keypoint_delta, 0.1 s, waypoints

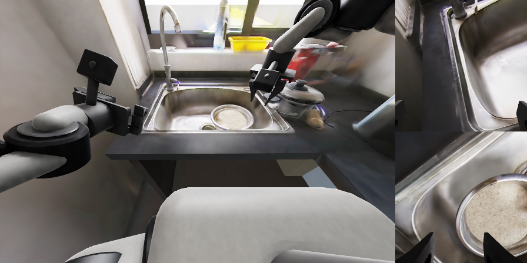R 200 187 322, 0 100 0, -82 0 58, 39. L -188 169 260, 6 36 93, 95 28 -17, 89. Base. Camera 282, 0 72 70, 100 0 0

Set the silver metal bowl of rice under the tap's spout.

R500500499497500505504499499 B510500499
